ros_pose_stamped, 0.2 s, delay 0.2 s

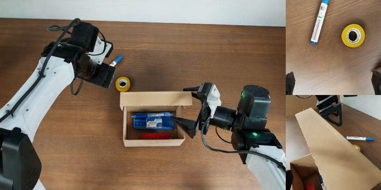R 300 -106 203, 38 89 -26, 90 -42 -10, 98. L 419 144 144, 33 -13 -93, -35 -94 1, 84. Camera 58 6 811, 40 -1 -91, 3 -100 2
right_pose: {position: {x: 0.3004, y: -0.1061, z: 0.2031}, orientation: {x: -0.684, y: -0.401, z: -0.491, w: 0.362}}
right_gripper: {position: 0.0980}
left_pose: {position: {x: 0.4195, y: 0.1444, z: 0.1443}, orientation: {x: 0.968, y: -0.174, z: 0.178, w: 0.035}}
left_gripper: {position: 0.0841}

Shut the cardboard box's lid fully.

right_pose: {position: {x: 0.2470, y: -0.1067, z: 0.1769}, orientation: {x: -0.711, y: -0.460, z: -0.447, w: 0.288}}
right_gripper: {position: 0.0982}
left_pose: {position: {x: 0.4290, y: 0.1097, z: 0.1400}, orientation: {x: 0.967, y: -0.175, z: 0.181, w: 0.035}}
left_gripper: {position: 0.0853}
